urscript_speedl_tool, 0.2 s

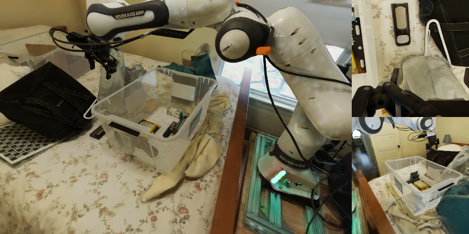R -317 346 728, -22 97 11, -87 -25 43, 87. Camera 670, 4 62 79, 100 -7 0

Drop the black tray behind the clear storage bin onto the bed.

speedl(in_tool([0.000, 0.000, -0.001, 0.00, 0.00, 0.00]), a=5)
rq_move(0)
